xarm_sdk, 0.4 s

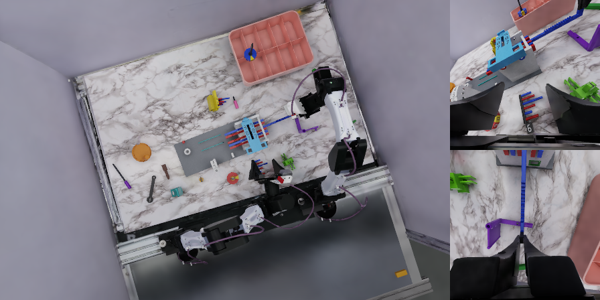R 360 -306 100, -10 54 -83, 99 16 -1, 8. L 203 -109 75, 98 -16 -10, -19 -91 -36, 89. Camera 228 49 1462, 5 -1 -100, -29 -96 0
right.set_servo_cartesian([359.5, -306.3, 100.1, -179.4, -33.4, 98.8])
right.set_gripper_position(73)
left.set_servo_cartesian([203.5, -108.8, 75.4, -106.1, -68.0, -84.4])
left.set_gripper_position(846)

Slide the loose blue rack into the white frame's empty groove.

right.set_servo_cartesian([359.8, -319.7, 100.7, -179.2, -32.9, 97.9])
right.set_gripper_position(0)
left.set_servo_cartesian([203.5, -108.7, 75.1, -106.1, -68.0, -84.4])
